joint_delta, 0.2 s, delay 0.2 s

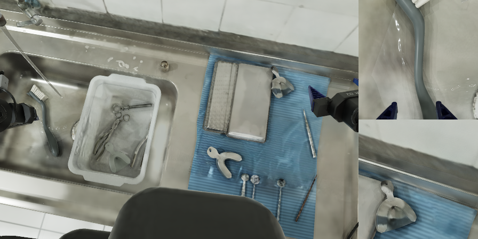R joints -18 -47 -27 -131 -61 92 -83, 433 -319 316, 75 22 -62, 28 -96 0, 103. L joints -26 98 -50 -101 87 41 53, 336 454 87, 28 -2 -96, 31 -95 11, 33. Camera 135 -4 935, 28 3 -96, 11 -99 0

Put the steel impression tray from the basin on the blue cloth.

L517684514394663467566501
